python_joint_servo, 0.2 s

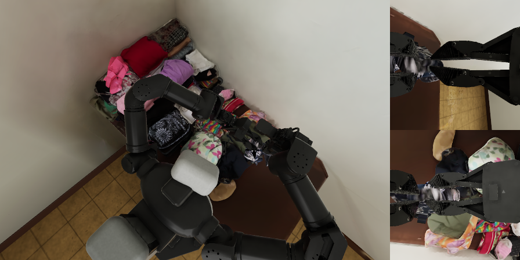R joints -131 -48 94 -115 -35 59 82, 438 -141 418, 17 19 -97, 97 14 20, 9. L joints 35 150 44 -118 108 -2 -11, 436 -120 384, 23 -85 -48, -97 -17 -18, 19. Camera 4 -98 1250, 30 28 -91, 68 -73 0
right.servo_j([-2.290, -0.834, 1.634, -1.999, -0.604, 1.036, 1.436])
right.gripper.move(0.009)
left.servo_j([0.602, 2.623, 0.764, -2.059, 1.883, -0.034, -0.197])
left.gripper.move(0.019)

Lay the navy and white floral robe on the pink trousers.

right.servo_j([-2.290, -0.832, 1.633, -1.996, -0.600, 1.034, 1.431])
right.gripper.move(0.000)
left.servo_j([0.603, 2.622, 0.766, -2.069, 1.878, -0.037, -0.203])
left.gripper.move(0.000)
